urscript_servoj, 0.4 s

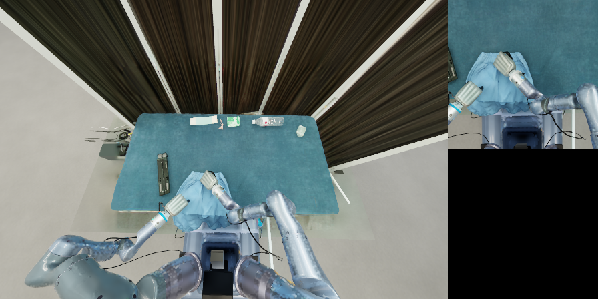R joints 72 -116 10 -79 -34 54 -81, 341 82 8, 2 1 -100, 53 85 2, 0, tips -13 99 105, -30 106 132, -33 76 90, -45 76 72, -61 78 61. L joints -19 -83 14 -91 98 64 46, 196 237 7, 1 0 -100, 64 -76 1, 0, tips -7 97 105, 9 107 133, 18 76 89, 32 78 74, 50 79 67. Camera 227 -7 858, 36 1 -93, 3 -100 0
servoj([1.2588, -2.0257, 0.1682, -1.3749, -0.6013, 0.9455, -1.4119]) # right
rq_move(255) # right
set_thumb([-0.013, 0.099, 0.105]) # right
set_index([-0.030, 0.106, 0.132]) # right
set_middle([-0.033, 0.076, 0.090]) # right
set_ring([-0.045, 0.076, 0.072]) # right
set_little([-0.061, 0.078, 0.061]) # right
servoj([-0.3246, -1.4426, 0.2410, -1.5945, 1.7162, 1.1174, 0.7956]) # left
rq_move(255) # left
set_thumb([-0.007, 0.097, 0.105]) # left
set_index([0.009, 0.107, 0.133]) # left
set_middle([0.018, 0.076, 0.089]) # left
set_ring([0.032, 0.078, 0.074]) # left
set_little([0.050, 0.079, 0.067]) # left

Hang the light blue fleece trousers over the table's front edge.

servoj([1.2653, -2.0031, 0.1710, -1.4373, -0.5613, 0.9671, -1.4447]) # right
set_thumb([-0.013, 0.099, 0.106]) # right
set_index([-0.029, 0.105, 0.132]) # right
servoj([-0.3247, -1.4022, 0.2471, -1.6526, 1.7134, 1.1059, 0.8148]) # left
set_thumb([-0.007, 0.097, 0.106]) # left
set_index([0.009, 0.106, 0.133]) # left
